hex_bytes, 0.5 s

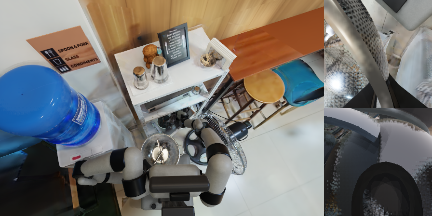R 141 1226 507, -1 61 79, -100 -2 1, 55. L -100 1224 57, 20 91 36, -74 38 -55, 12. Camera 680, 1 93 36, 100 -1 0

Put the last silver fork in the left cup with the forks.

81B7E47B07E983F7F15FB800800800800800800FFF
